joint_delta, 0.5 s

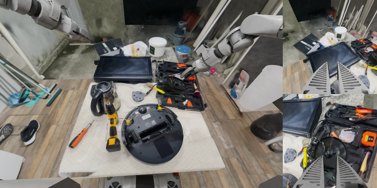R joints 46 -57 -111 -73 105 -53 9, 638 -279 147, 31 34 -89, 26 -93 -26, 39. L joints -37 79 69 -103 -90 60 -5, 670 290 386, 65 -34 -68, -46 -89 0, 27. Base. Head 0 50. Camera 46 25 650, 65 -1 -76, -1 -100 1

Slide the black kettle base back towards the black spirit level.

R482512501518498524515502 L500500500500500500500501
